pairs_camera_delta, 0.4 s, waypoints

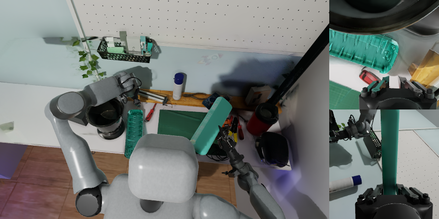R 266 92 984, -49 -87 2, 40 -25 -88, 29. L -165 -29 1262, 12 43 89, -38 -81 44, 22. Camera 1119, 2 -56 -83

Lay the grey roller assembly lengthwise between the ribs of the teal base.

R: position x=+0 y=+0 z=+0 grip=-29 | L: position x=+9 y=+3 z=-14 rotation rx=+8.1 ry=-1.6 rz=-23.9 grip=+7
